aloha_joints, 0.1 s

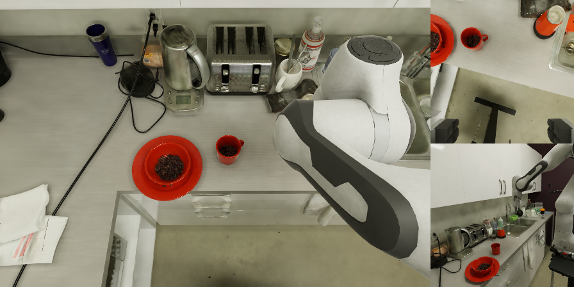R joints 3 -27 -3 -155 -3 129 32, 372 -2 585, 0 -1 -100, 26 -96 1, 78. Camera 90 212 1141, 45 1 -89, 0 -100 -1
[0.058, -0.470, -0.061, -2.710, -0.050, 2.245, 0.554, 1.00]

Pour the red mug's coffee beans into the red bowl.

[0.089, -0.342, -0.096, -2.653, -0.055, 2.317, 0.400, 1.00]
